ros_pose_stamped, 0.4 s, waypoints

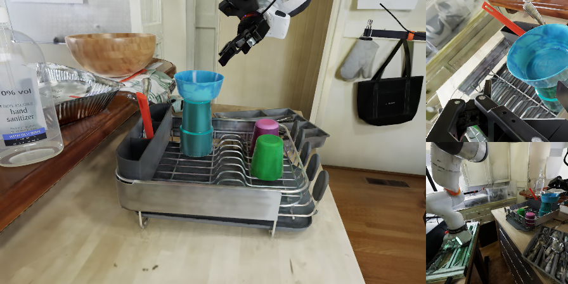R 659 -65 281, 8 90 -42, 80 -31 -51, 72. Camera 422 630 405, 33 -83 -44, -92 -39 4
pose: {position: {x: 0.6591, y: -0.0651, z: 0.2815}, orientation: {x: -0.762, y: -0.361, z: -0.270, w: 0.464}}
gripper: {position: 0.0723}

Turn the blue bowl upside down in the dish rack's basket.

pose: {position: {x: 0.6679, y: -0.0828, z: 0.2318}, orientation: {x: -0.742, y: -0.030, z: -0.168, w: 0.649}}
gripper: {position: 0.0750}
